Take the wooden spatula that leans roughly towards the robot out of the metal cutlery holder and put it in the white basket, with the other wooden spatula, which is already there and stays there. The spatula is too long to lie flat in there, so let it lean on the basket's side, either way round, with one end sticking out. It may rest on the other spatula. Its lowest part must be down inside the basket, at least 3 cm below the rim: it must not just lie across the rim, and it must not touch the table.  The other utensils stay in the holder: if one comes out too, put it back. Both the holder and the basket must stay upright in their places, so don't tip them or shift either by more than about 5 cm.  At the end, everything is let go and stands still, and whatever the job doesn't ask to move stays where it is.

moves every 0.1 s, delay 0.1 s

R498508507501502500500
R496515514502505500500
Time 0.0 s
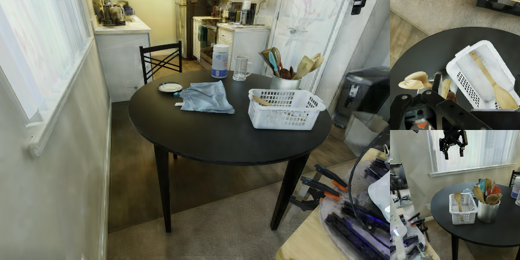C534 R629513430522597506439519423087e655455313

R491529527505509500500
R488541538507513500500
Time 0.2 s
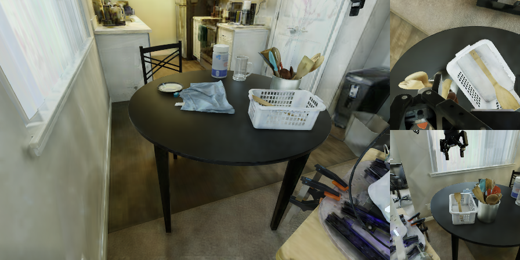C534 R628514431522597507437519425087e654454314

R488550546508516500500
R489554549508517499500
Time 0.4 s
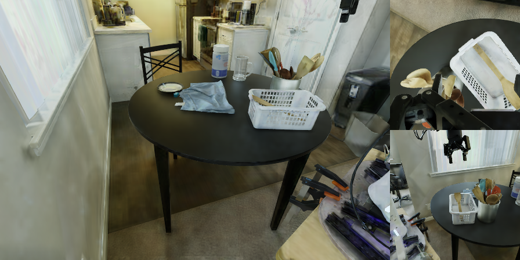C534 R625520436522597509432521429087e652453317

R490555551509518499500
R490554551509518499500
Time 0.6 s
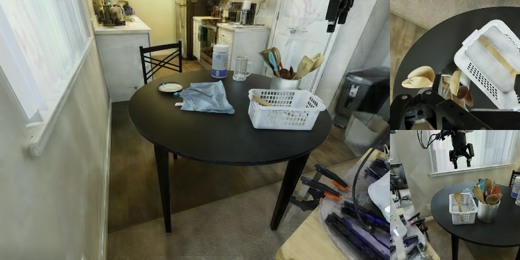C534 R623528443522597510427523436087e649452323

R490549549509517499500
R490545546508515498500
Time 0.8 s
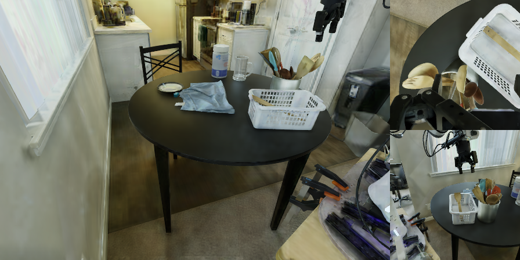C534 R621536450523597512421526444087e645451329

R494536537507511498500
R497527530505508498500
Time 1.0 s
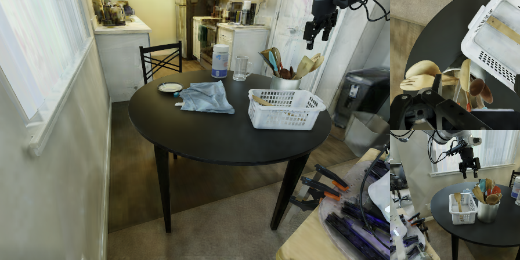C534 R619546456525596514417528452087e641451336

R500514522504505499500
R501503516503503499500
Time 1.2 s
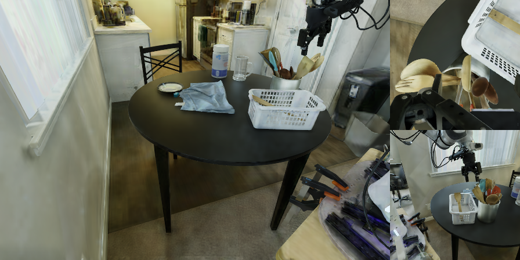C534 R619550459525596514416529454087e639452340

R502497511503502499500
R501495509
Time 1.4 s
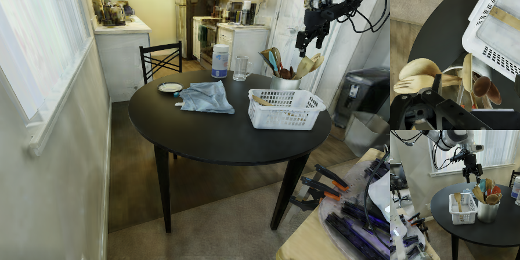C534 R619550460525596514415529455087e638452341

R501495507
R502496507
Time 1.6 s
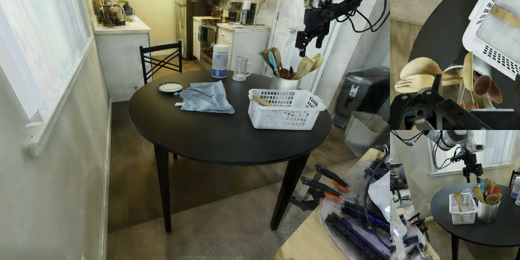C534 R619550460526596514415529456087e638452341

R501497506
R501499504
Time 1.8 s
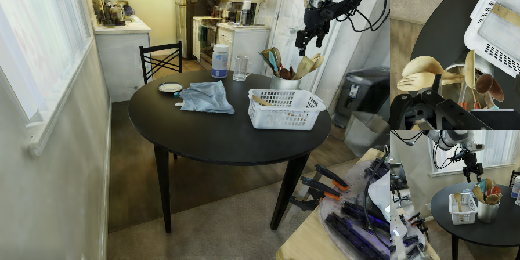C534 R619549461526595515415530456087e638452341

R500500503
hold
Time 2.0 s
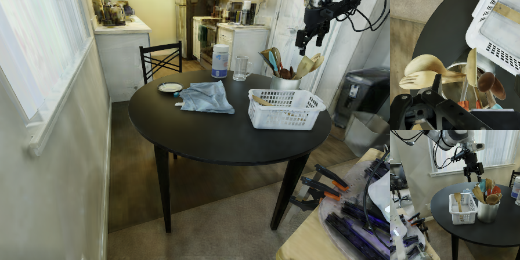C534 R619549462526595516415531457087e638452341

hold
hold
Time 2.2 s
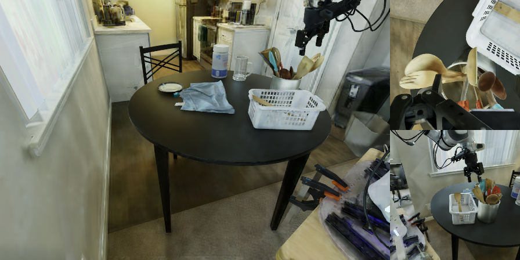C534 R619549462526595516415531457087e638452341

hold
hold
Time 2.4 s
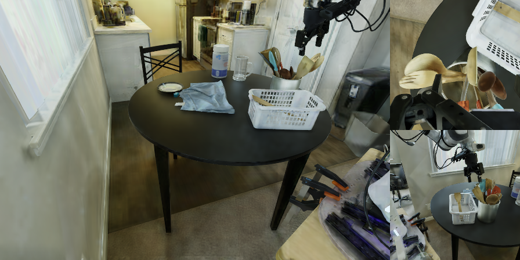C534 R619549462527595516415531457087e638452342

hold
R502510502500500500460
R503520505500500500460
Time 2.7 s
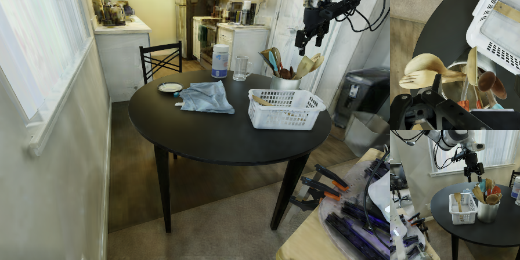C534 R619549462527595516415531457086e638452342

R506530507500500500460
R508537506499501500460
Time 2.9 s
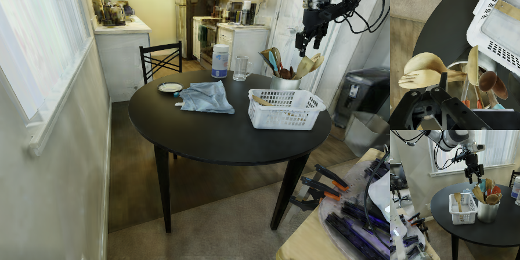C534 R619552464527595516415531457065e637452344

R508535504499501500460
R508529502500500500460
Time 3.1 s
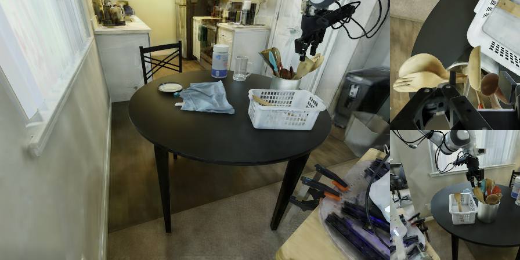C534 R620556465527595516415531457051e636453346

R505518499500500501460
R504509497500500501464
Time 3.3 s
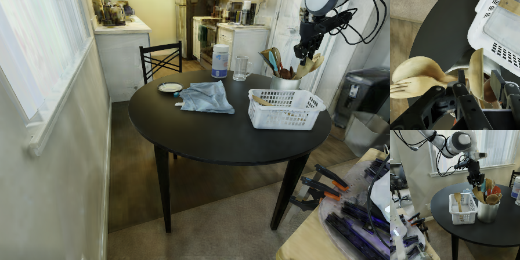C534 R621561466527595515415531457031e635453349

R503503495500500501473
R502500495500500501483
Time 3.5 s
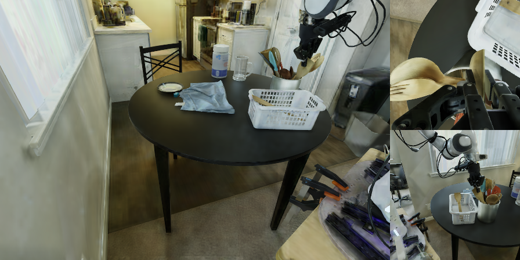C534 R621562466527595515415531457012e635453350

R502500494500500501493
R502500494500500501495
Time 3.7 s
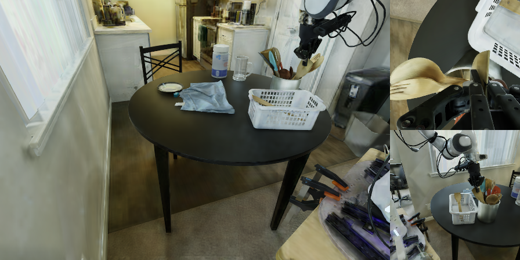C534 R621562466527595515415531457005e635453350

R502500494500500501495
R501500494500500501495
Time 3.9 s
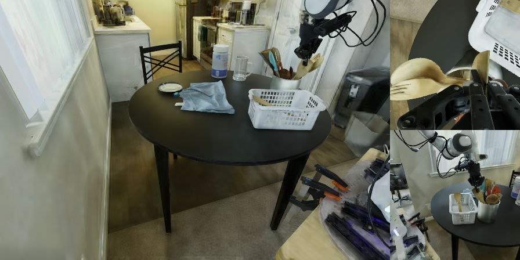C534 R622562466527595515415531457005e635453349

R500492489
R499484484
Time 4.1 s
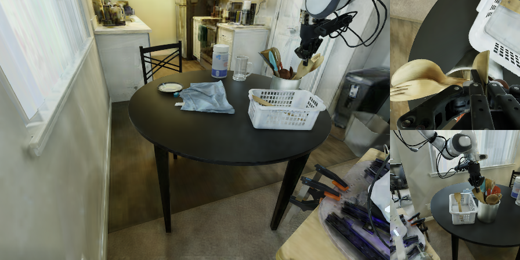C534 R622562466526595516415531458005e635453349

R498469476
R497456468
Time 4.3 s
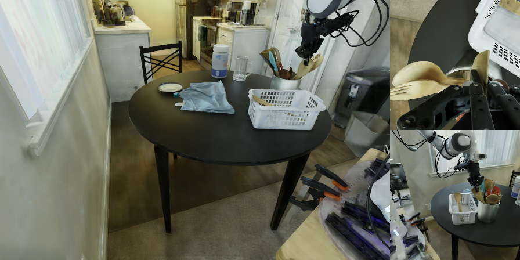C534 R622560465526595516415531458005e636453347

R496442461
R495434456
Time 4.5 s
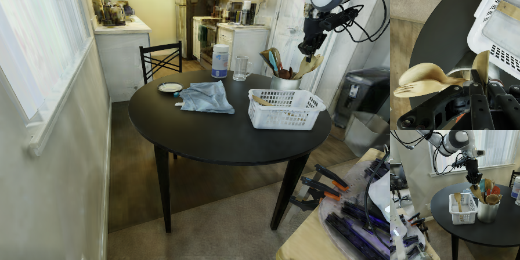C534 R622553461526595516415530458005e639452341

R495430453
R494430452
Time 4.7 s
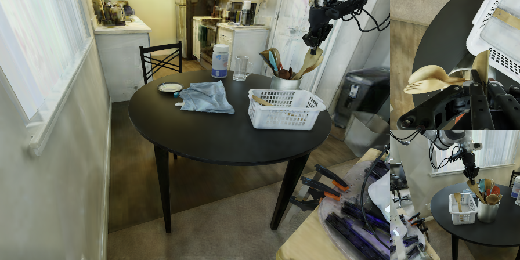C534 R621546456526595516415531458005e641451335

R494432452
R494434453
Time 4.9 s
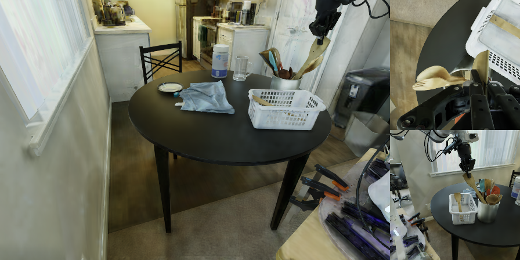C534 R621536450527595517415531458005e645451327

R493444461
R493453469
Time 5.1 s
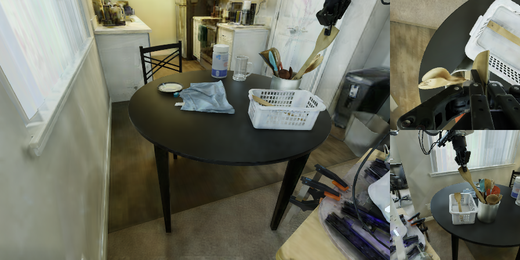C534 R621525442527595518415532459005e649453319

R493469480
R494482489497499500495
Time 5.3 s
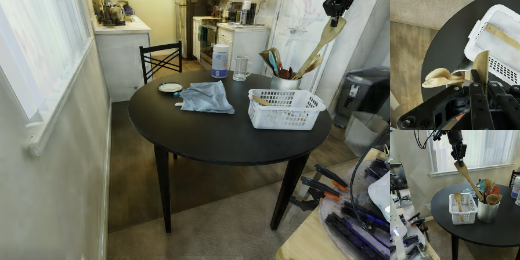C534 R621520439526595518415532459005e650453316

R494491495496499500495
R493494497496499500495
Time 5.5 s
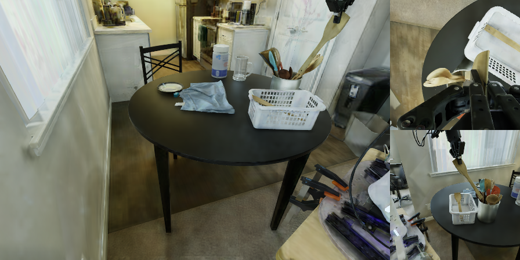C534 R621518438526595519414532459005e651454315

R493494497496499500495
R493494498496499500495
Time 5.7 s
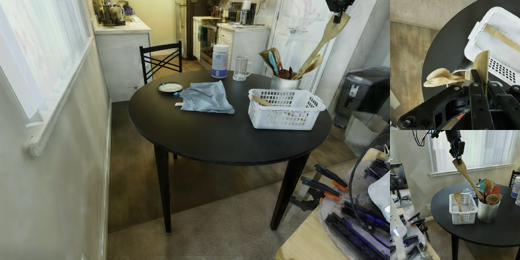C534 R621518438526595518414531459005e651454315

R494494499497499499495
R496495501
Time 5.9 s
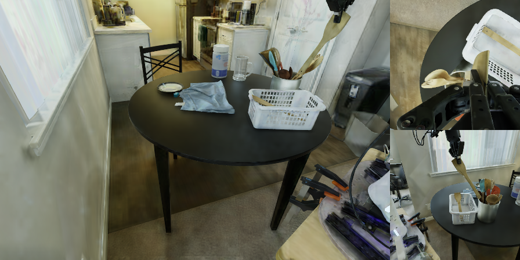C534 R620518437526595517415531458005e651454315

R497498502
R499500502
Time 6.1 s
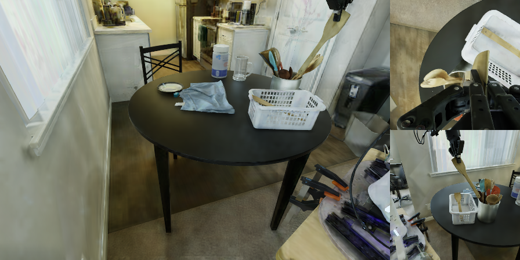C534 R619517437526595516415531457005e650453316

hold
hold
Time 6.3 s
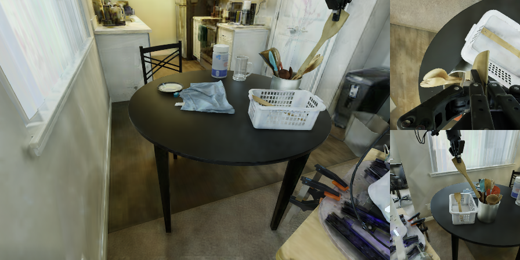C534 R619517438527595515415531457005e649453317

hold
hold
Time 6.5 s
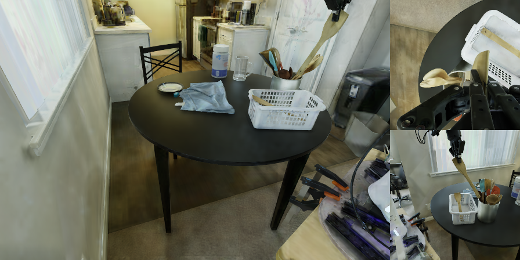C534 R619517438527595515415531457005e649453317

hold
hold
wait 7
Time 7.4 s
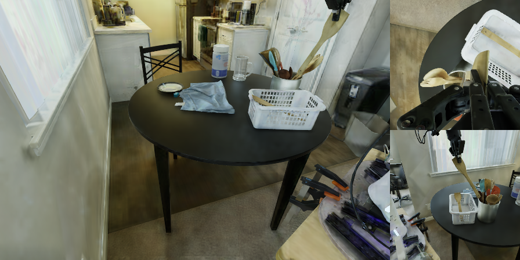C534 R619517438527595515415531457005e649453317

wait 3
R509503494498501504495
R518505489495502508495
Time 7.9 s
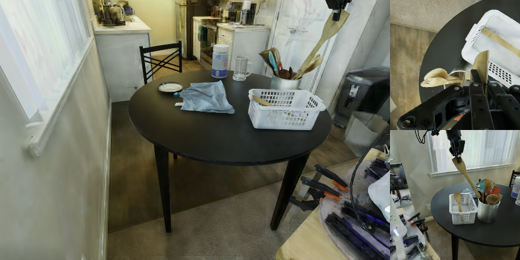C534 R619517438526595515415531457005e650453316

R527509485491504516495
R534513483489505521495
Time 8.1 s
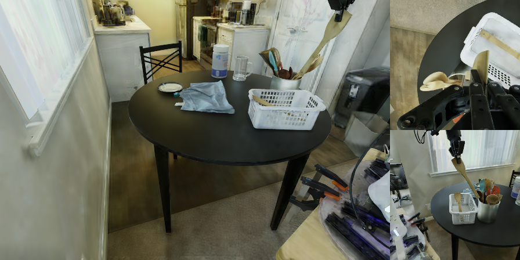C534 R622517436523597512413526458005e651453316

R534517488487506525495
R532519493487507527495
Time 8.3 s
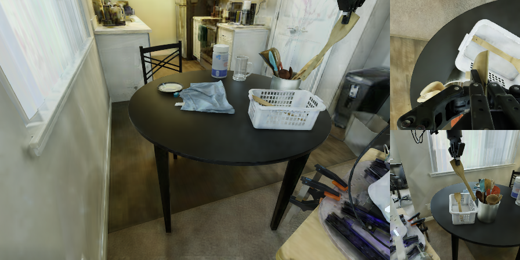C534 R629520433510599504409510460005e653454314

R528522500486507527495
R525524506486507526495
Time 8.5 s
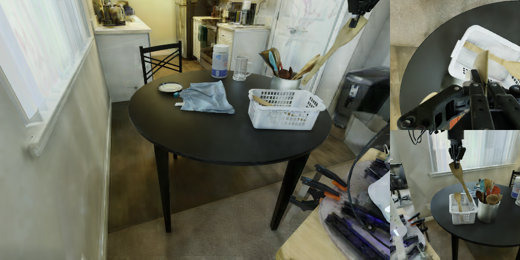C534 R633522432498600499407498463005e655454314

R524528513485507525495
R524529520484507525495
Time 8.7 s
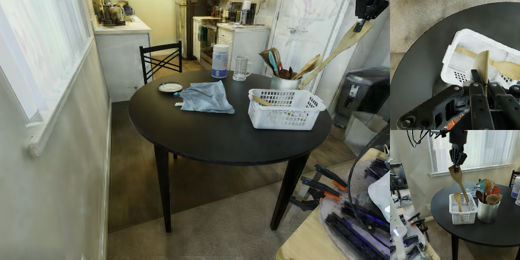C534 R637526431483598492408482467005e657454316

R524531526484507524495
R524533530484506524495
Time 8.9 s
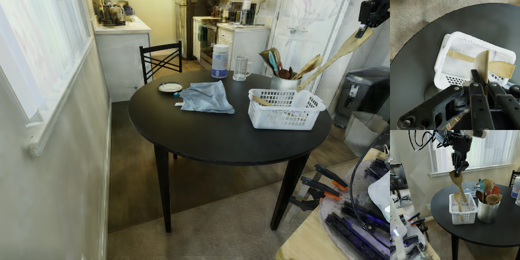C534 R640530432468594486410465472005e656454322

R522537533484506522495
R521540535484505520495
